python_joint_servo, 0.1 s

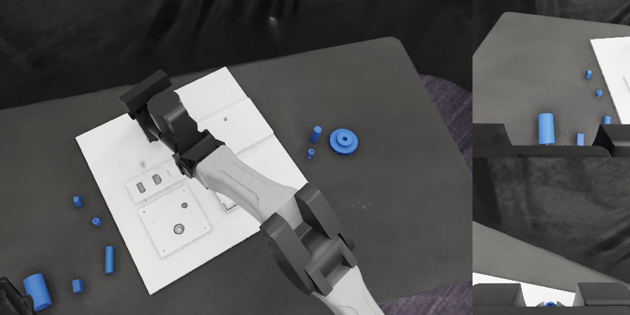R joints 26 151 122 11 0 -1, 641 57 39, 85 41 -33, 43 -90 1, 13. L joints 11 61 44 -23 2 2, 297 303 133, 76 11 -64, 14 -99 0, 32. Camera 159 -2 780, 40 -13 -91, -29 -96 1
right.servo_j([0.448, 2.642, 2.121, 0.190, 0.004, -0.010])
right.gripper.move(0.013)
left.servo_j([0.193, 1.058, 0.767, -0.402, 0.043, 0.032])
left.gripper.move(0.032)

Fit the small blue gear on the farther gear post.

right.servo_j([0.444, 2.666, 2.134, 0.183, 0.005, 0.002])
right.gripper.move(0.000)
